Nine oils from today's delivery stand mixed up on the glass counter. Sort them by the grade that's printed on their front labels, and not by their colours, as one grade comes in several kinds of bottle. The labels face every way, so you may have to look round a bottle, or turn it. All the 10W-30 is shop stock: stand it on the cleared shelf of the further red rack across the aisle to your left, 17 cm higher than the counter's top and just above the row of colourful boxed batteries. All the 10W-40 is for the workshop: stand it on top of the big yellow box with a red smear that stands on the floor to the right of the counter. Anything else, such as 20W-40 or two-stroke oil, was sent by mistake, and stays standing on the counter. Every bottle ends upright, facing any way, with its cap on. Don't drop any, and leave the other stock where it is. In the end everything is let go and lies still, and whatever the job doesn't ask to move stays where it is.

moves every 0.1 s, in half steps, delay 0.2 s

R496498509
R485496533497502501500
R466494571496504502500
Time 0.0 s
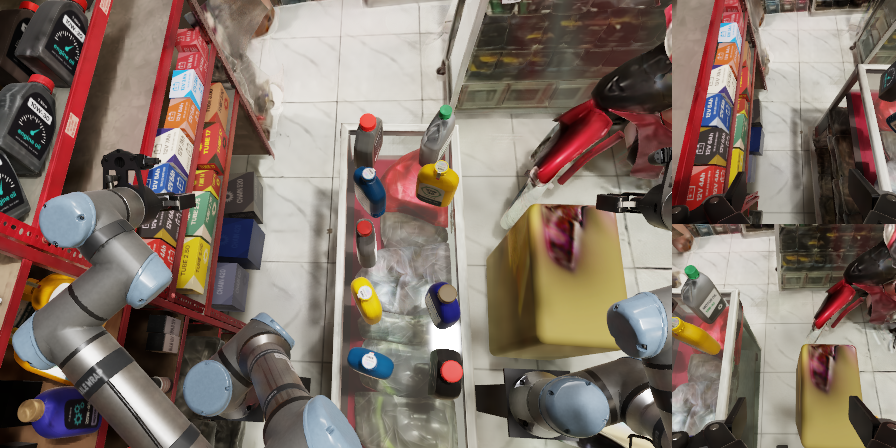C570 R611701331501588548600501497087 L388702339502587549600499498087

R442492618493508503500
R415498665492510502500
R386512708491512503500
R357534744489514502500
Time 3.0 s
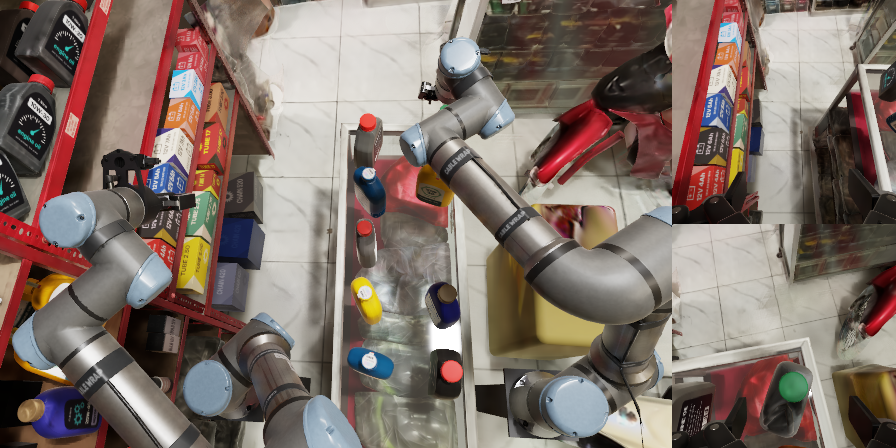C570 R542745419509594533597499476087 L388702339502587549600499498087

R502532508
R502534508499500502489
R503534507
R503532507
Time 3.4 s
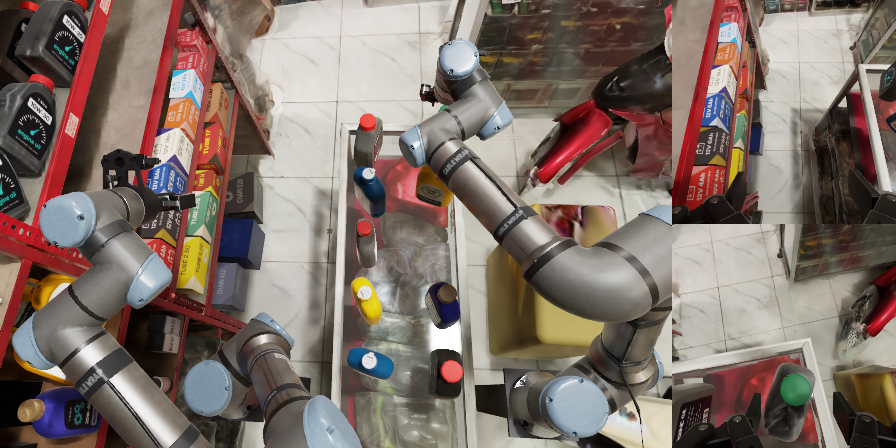C570 R542747420509594533597500476065 L388702339502587549600499498087

R502524504
R502522504
R502522504
R502522504
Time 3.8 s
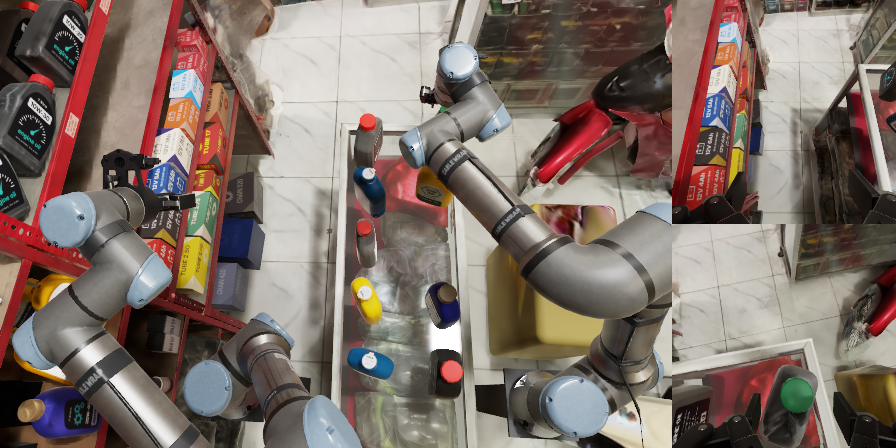C570 R542751421508594533597500476066 L388702339502587549600499498087

R502522504
R503520502
R503518502
R503518502
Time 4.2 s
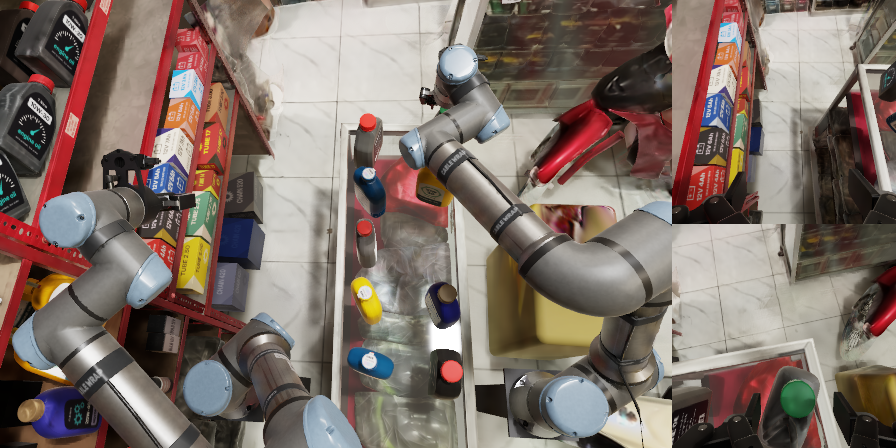C570 R542753422508594533597500476066 L388702339502587549600499498087

R503514502
R502514501
R502512501
R502512501
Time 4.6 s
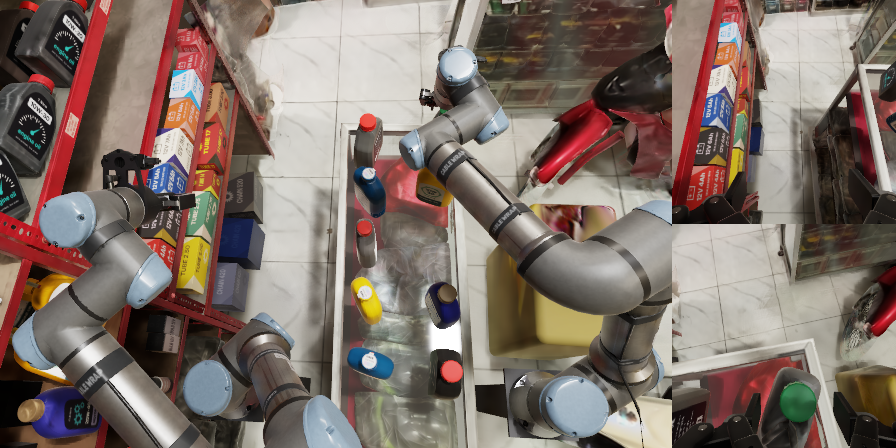C570 R542755422508594533597500476066 L388702339502587549600499498087

R502512501
R502512501
R502512501
R502512501
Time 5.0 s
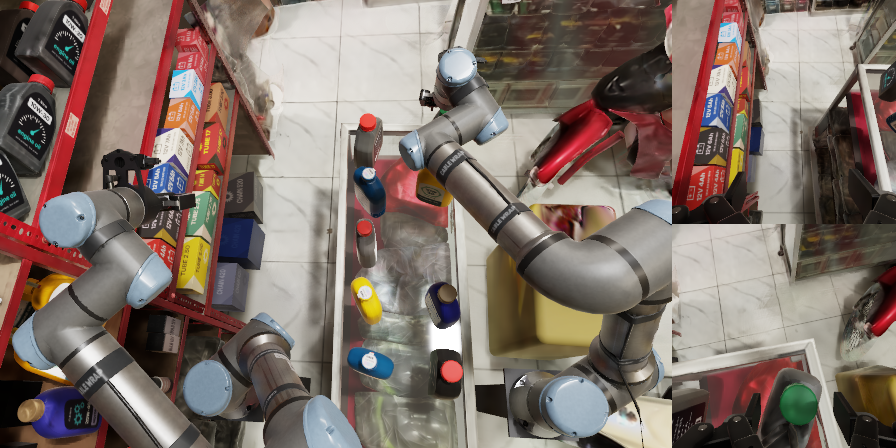C570 R542756422508594533597500476066 L388702339502587549600499498087

R503512499
R504510501
R504510501
R503510502
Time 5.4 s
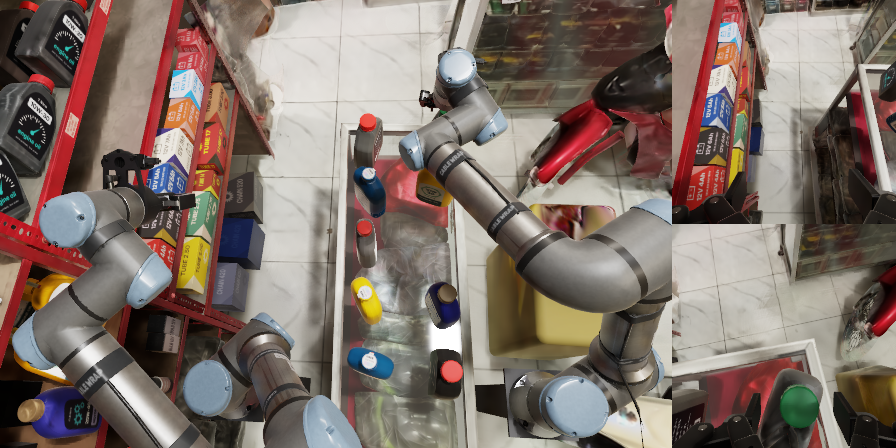C570 R542757422508594533597500476066 L388702339502587549600499498087

R502512501
R502510501
R502508501500500500460
R503506499500500500460
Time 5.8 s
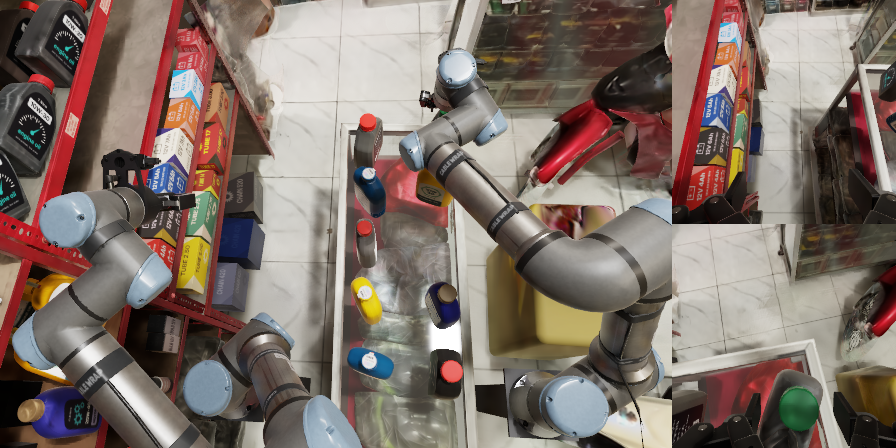C570 R543757423508594533597500476066 L388702339502587549600499498087

R501506498500500500460
R501504498
R501502498498500499460
R501502498498500499461
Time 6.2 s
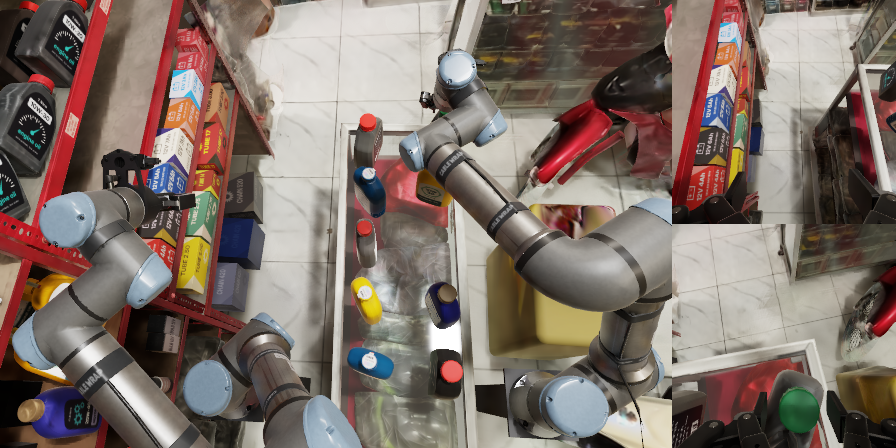C570 R543758423508594533597500476039 L388702339502587549600499498087

R501502498498500499465
R500502500498500499465
R500500500500500500465
hold
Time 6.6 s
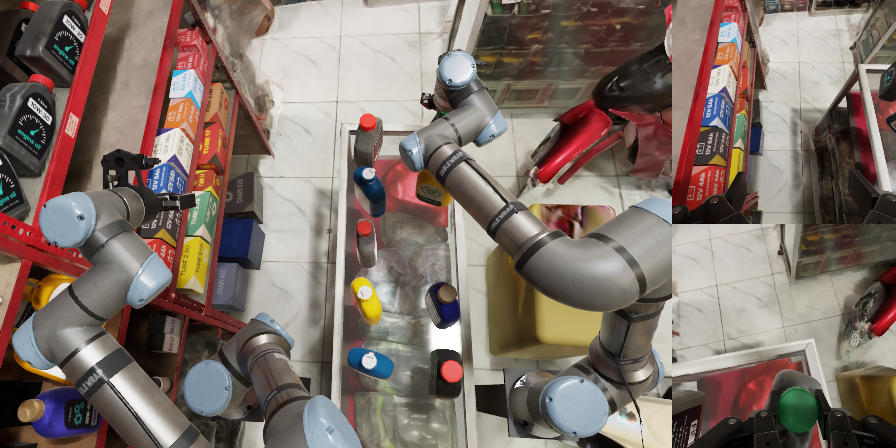C570 R543758423508594533597500476035 L388702339502587549600499498087

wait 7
R501480498
R502460497
R525430488
R544398481
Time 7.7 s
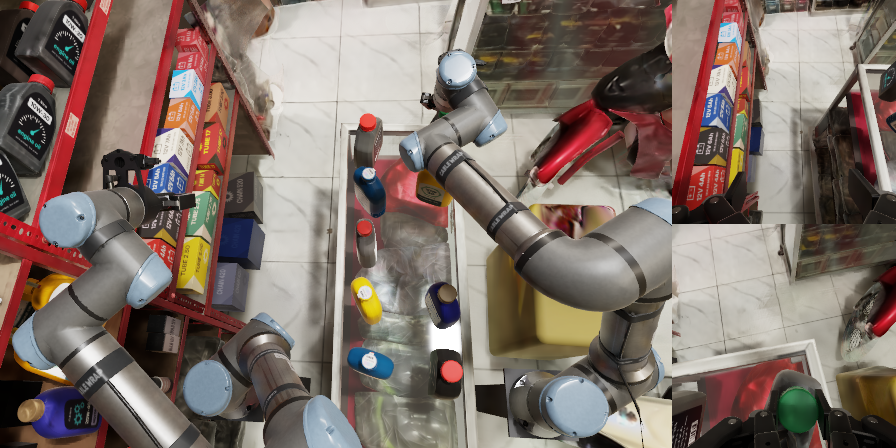C570 R543758422508594533597500476035 L388702339502587549600499498087

R571384470
R590384459
R587402460
R581420463
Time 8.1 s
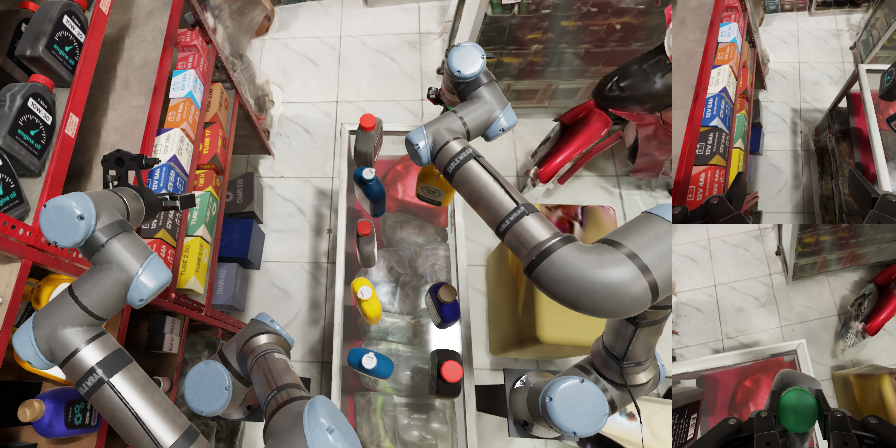C570 R549748420508594533597500476035 L388702339502587549600499498087

R557446473
R536462483
R518476491
R508484496
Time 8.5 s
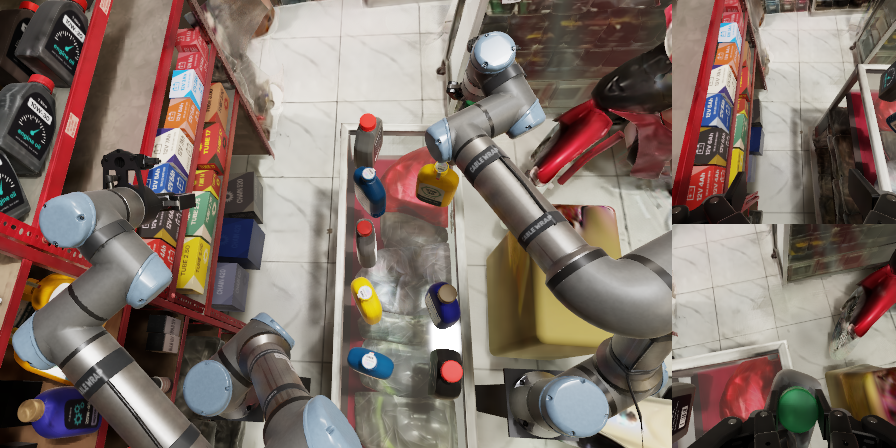C570 R558740416508594533597500476035 L388702339502587549600499498087

R504488498
R501490498
R501492498
R500494500
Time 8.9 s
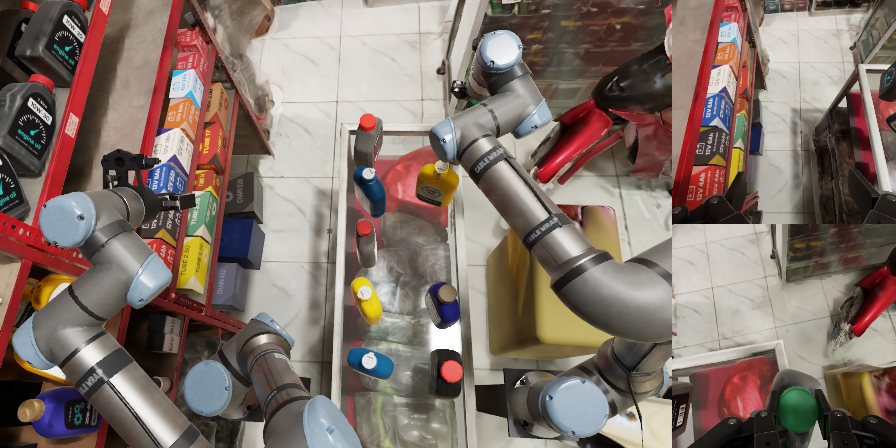C570 R559739415508594533597500476035 L388702339502587549600499498087

R500496500
hold
hold
hold
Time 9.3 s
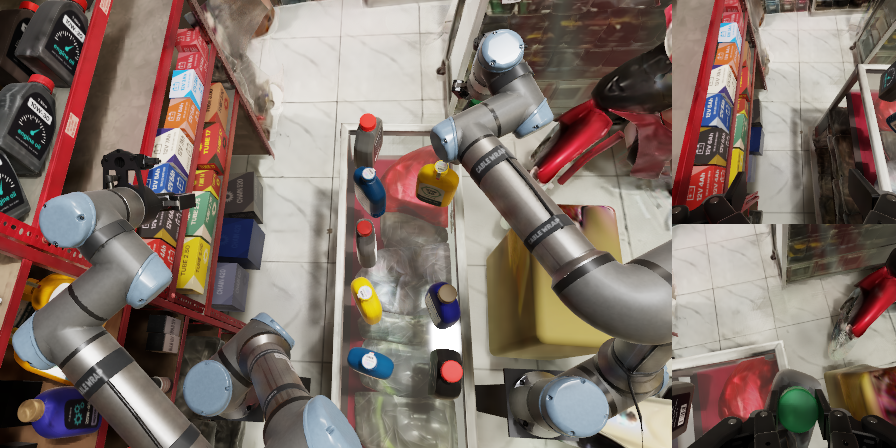C570 R559738415508594533597500476035 L388702339502587549600499498087

R515514506500502500490
R559548516500510500490
R629602527500522500490
R713666528498538499490
R690648522498534499490
R753690507498546499490
R694646498500534500490
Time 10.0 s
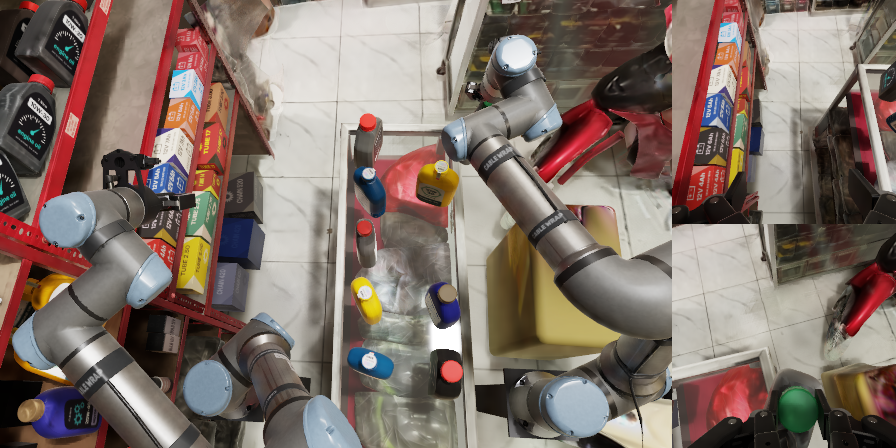C570 R575750419511594532594500467035 L388702339502587549600499498087

R759688470500546500490
R702646470500536500490
R765686433498546499490
R706644441498536499490
